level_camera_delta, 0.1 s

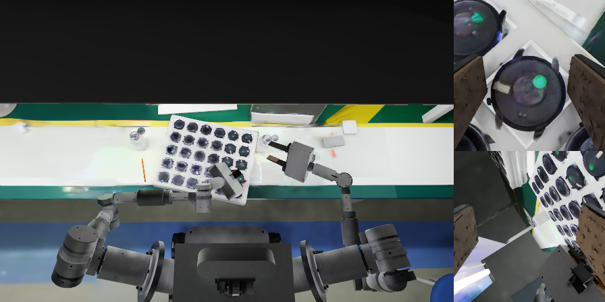R 201 1170 402, -82 30 48, 0 85 -53, 64. L 76 1300 325, 48 82 32, 56 0 -83, 50. Camera 1369, 2 95 32, 100 -2 0

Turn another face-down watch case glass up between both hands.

R500500500500500500501 L500505499500500500499
